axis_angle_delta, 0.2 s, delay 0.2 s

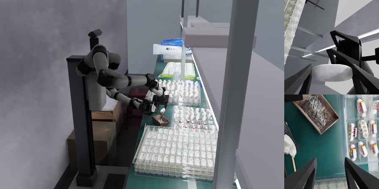R 456 -125 171, 13 38 -92, 99 -13 8, 41. L 396 -84 153, 68 -68 28, 16 50 85, 58. Camera 496 -1753 859, -10 93 -34, 99 11 0

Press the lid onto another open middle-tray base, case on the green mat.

right position: 3.5 2.8 -2.6; rotation: -0.94 -0.34 -0.01 9.6; gripper: 2.4
left position: -1.6 5.1 2.0; rotation: 0.50 -0.85 -0.15 5.6; gripper: 5.3
